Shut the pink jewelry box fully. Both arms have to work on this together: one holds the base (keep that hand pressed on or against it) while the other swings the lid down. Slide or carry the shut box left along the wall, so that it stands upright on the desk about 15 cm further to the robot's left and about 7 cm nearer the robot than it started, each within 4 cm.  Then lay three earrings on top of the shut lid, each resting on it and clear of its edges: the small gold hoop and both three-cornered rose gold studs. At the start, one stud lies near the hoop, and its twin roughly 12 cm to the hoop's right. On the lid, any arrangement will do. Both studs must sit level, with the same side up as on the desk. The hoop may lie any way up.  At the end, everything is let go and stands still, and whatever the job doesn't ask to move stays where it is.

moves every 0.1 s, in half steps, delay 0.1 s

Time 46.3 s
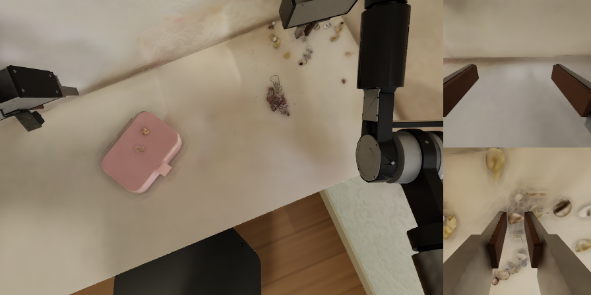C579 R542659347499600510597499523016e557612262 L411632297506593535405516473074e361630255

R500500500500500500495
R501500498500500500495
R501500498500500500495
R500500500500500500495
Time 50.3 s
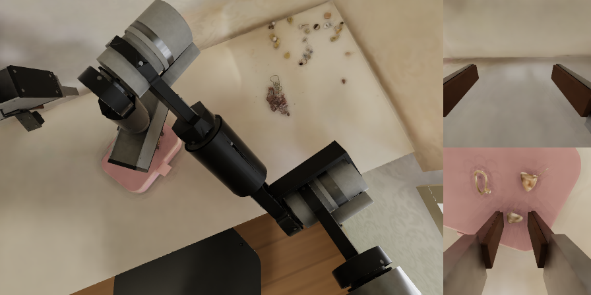C579 R458646277491600504529499596023e522623243 L411632297506593535405516473074e361630255

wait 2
R500488500
R500478500
R500474500500500500540
R500472500500500500540
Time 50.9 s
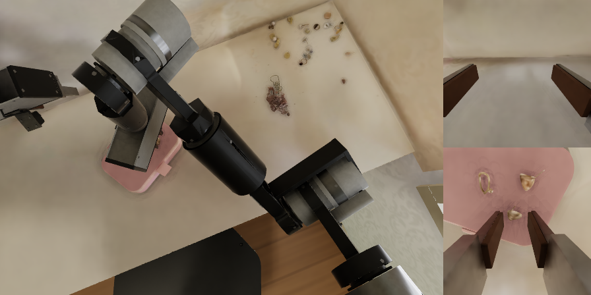C579 R458643277492600504529498596033e521621244 L411632297506593535405516473074e361630255

R499472502500500500529
R499482502500500500511
R498494499e508494511
Re509496509
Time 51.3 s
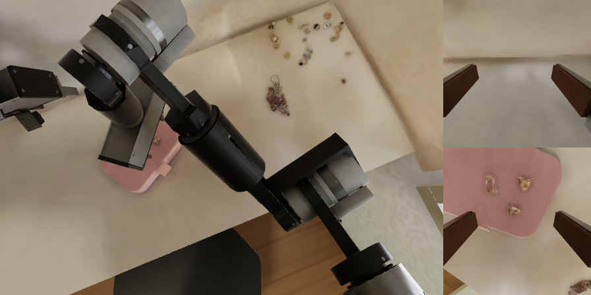C579 R458639277492600504528499596073e520619246 L411632297506593535405516473074e361630255

hold
hold
hold
hold
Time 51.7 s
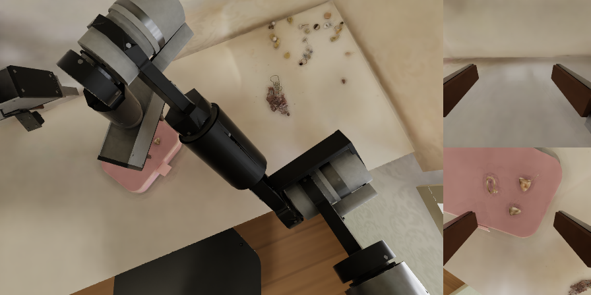C579 R458639277492600504529498596073e522618247 L411632297506593535405516473074e361630255

hold
R520492502499500502500e517502510
R568472506498502503500e556502531
R620452508e595498551
R649448504e617494554
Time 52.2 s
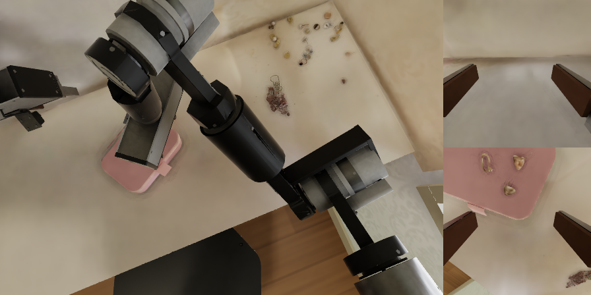C579 R469634277490599503529500596073e529618251 L411632297506593535405516473074e361630255

R643456498503500499500e611492544
R598472498504500497500e575492526
R538490498e526494510
R504498500
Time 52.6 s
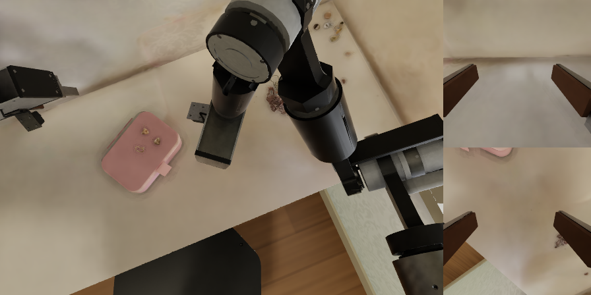C579 R493626276491600504529499596073e548617259 L411632297506593535405516473074e361630255

hold
hold
hold
hold
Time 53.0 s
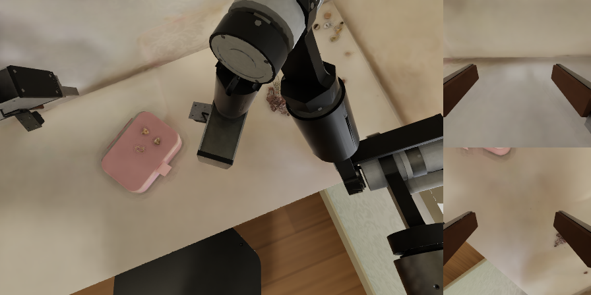C579 R493626276491600504529499596073e549617259 L411632297506593535405516473074e361630255

hold
hold
hold
hold
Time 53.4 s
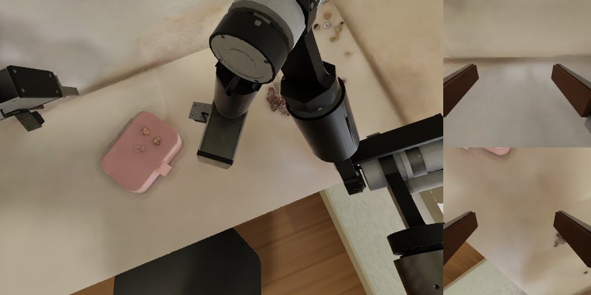C579 R493626276491600504529499596073e549617259 L411632297506593535405516473074e361630255

hold
hold
hold
hold
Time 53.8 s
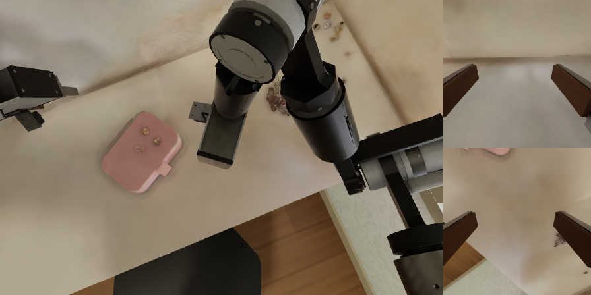C579 R493626276491600504529499596073e549617259 L411632297506593535405516473074e361630255

done
